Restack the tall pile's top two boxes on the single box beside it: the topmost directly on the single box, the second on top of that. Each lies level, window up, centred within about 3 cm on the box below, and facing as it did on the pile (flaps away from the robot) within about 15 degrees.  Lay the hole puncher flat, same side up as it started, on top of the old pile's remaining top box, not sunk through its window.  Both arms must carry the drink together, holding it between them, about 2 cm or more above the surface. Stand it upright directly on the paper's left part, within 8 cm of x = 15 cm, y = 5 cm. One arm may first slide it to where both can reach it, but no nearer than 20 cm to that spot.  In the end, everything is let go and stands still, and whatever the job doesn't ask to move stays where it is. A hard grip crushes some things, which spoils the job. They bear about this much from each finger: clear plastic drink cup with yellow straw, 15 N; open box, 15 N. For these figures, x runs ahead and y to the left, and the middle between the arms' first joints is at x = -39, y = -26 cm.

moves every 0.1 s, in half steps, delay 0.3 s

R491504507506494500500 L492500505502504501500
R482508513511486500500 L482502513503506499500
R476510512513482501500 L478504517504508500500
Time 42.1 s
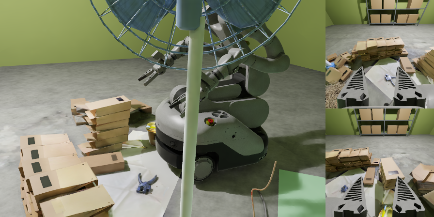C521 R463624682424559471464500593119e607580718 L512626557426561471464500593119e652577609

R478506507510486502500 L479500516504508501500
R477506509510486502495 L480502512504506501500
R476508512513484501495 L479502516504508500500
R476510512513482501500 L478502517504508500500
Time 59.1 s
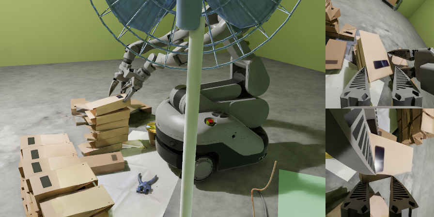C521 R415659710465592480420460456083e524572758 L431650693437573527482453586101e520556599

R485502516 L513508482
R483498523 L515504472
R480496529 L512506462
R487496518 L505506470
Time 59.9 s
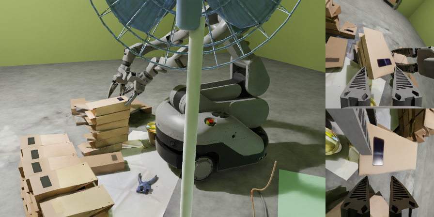C521 R412663715465591479420459456083e522573757 L435655690438573529483452586101e521559594

R491470514 L502480477
R493468512 L501476481
R498472512 L500474483e487470489
R498474512 L498474482e486466491
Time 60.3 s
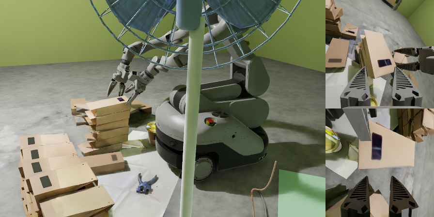C521 R410660717465591479420459456083e521571757 L436651687437573529484452586101e520556590

R498472512 L495470481
R498470510 L496472481
R500472511 L500474483
R500474511 L500474483e488464491
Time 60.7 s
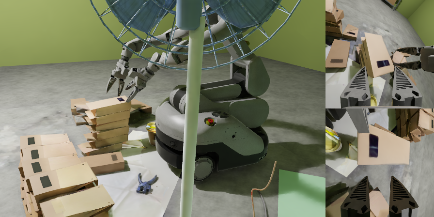C521 R409654718465591479420459456083e521569759 L437646686437573529484452586101e518552588

R501486509 L499486485e490470498
R500496506 L492490488
R501500503 L495498492
R500500504 L498502493
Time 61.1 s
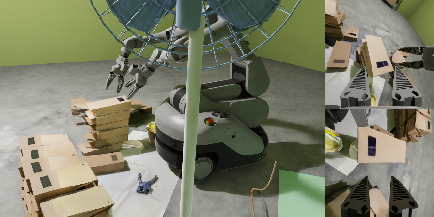C521 R408649720465591479420459456083e520567760 L438641684438573528483452586101e517548586

R500498504 L500504496
L500504496
L500502496
hold
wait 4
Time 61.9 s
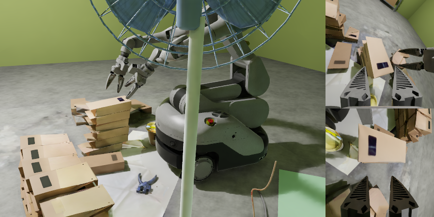C521 R408648720465591479420459455083e520566760 L437640683437573528483452586101e517546586

R502512501 L501512498
R504524500 L501524498
R504534500500502500500 L502530501500502500500
R504534500 L503528503e498498510
R504532501500504500500 L503528503499504502500e498496510
R502532501 L497520503
R504534501 L497522503502504501500
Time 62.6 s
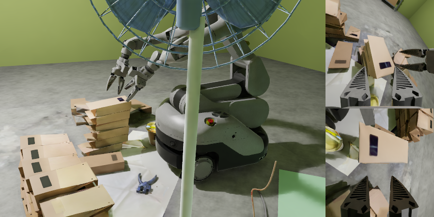C521 R409652720465591479420459456083e521568760 L437645682438573527482453587101e517548586

R499522502 L502518505
R499518497502502501500 L502520505
R501520492501504503500 L502524507
R501516492 L503520510
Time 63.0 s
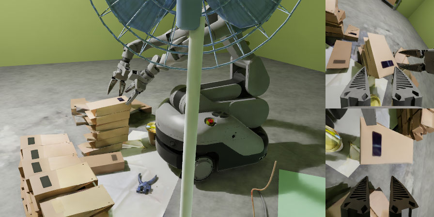C521 R410658720465592480419460457083e522570759 L437650682438573528484453587101e517548588

R506514490 L500512517499504502500e497498518
R507510488 L495506524e495494524
R508510484 L491498524
R506508490 L493498519
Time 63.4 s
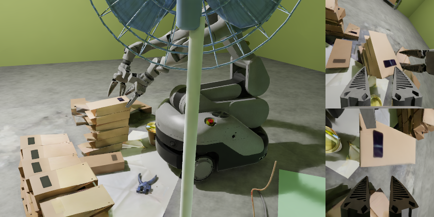C521 R411661719464591481419459458083e523571758 L437654681438573528484453587101e518550589

R505506491 L497500518
R506504490 L498500521
R507504488 L498498523
R506504490 L498498523
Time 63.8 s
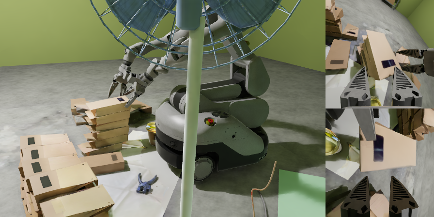C521 R412662716464591480419459458083e524572758 L435655684437573528485453587101e517549593

R505504491 L498498521
R505504493 L499498519
R507506494 L500498517
R507506494 L500498517
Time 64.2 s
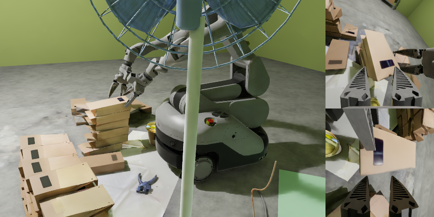C521 R413662714464591480419459458083e525573758 L434655686437573528486454587101e517549595

R507506494 L499498519
R505504493 L499498519
R507504494 L499500519
R505504493 L500500517
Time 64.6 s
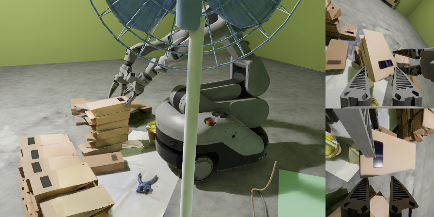C521 R414662712464591480419459459083e525573758 L433655688437573528486454587101e517550597

R504504495 L500498517
R505504493 L500498517
R505504493 L500498517
R507504494 L502498518
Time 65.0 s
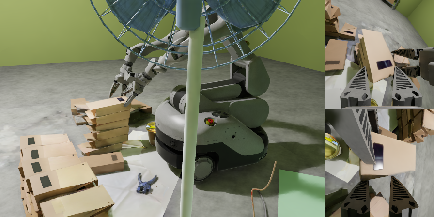C521 R415662711464591480419459458083e525573758 L432655689437573528486454587101e517550599

R505506498 L502498516
R503504499 L504498512
R502504501 L503498510
R502504501 L503498510
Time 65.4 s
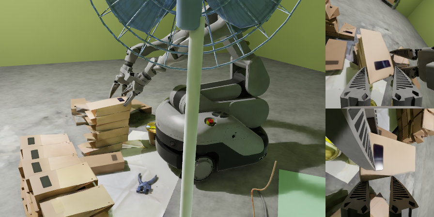C521 R416662710464591480419459458083e525574758 L432655691437573528486454587101e517550601

R500504500 L503498510
R500504500 L503498510
L503498508
L502498505
L501498503
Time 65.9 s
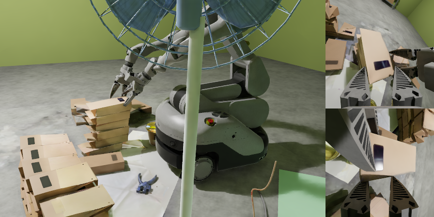C521 R416663710464591481419459458083e526574758 L432655691438573529486453587101e517550601

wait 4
R501500498 L499500504
R504500495 L498500506
R504492495 L499492504
R504484495 L499484504
R502480494 L499478504
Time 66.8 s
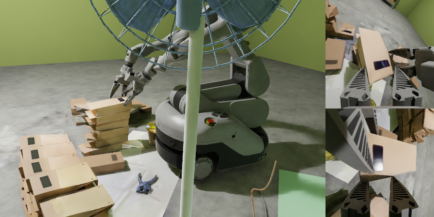C521 R416663710464591481419459459083e526574758 L432655692438573529486453587101e517550601

R505480493 L499478502
R505478493 L500478500
R505478493 L498476499
R505488493 L497484501
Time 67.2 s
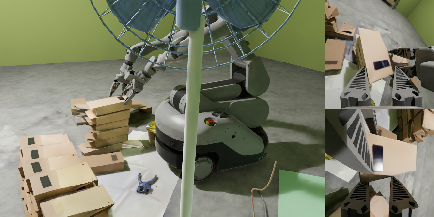C521 R416660710463591482419459458083e525573758 L432652692438573529486453587101e517548601

R505496493 L497492501
R505500493
R505498493
R505498493
